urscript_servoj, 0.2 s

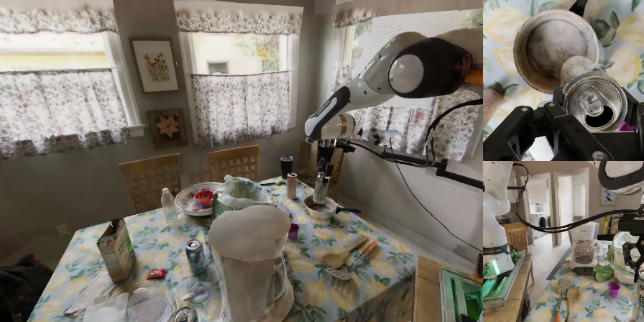R joints -20 29 -20 -103 13 130 -85, 512 -400 219, 0 1 -100, -64 77 1, 57. Camera 228 477 663, 63 -69 -36, -75 -66 -7
servoj([-0.3468, 0.5026, -0.3552, -1.8009, 0.2292, 2.2768, -1.4888])
rq_move(89)

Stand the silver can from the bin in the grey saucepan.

servoj([-0.3440, 0.5201, -0.3637, -1.8023, 0.2147, 2.3017, -1.4838])
rq_move(92)
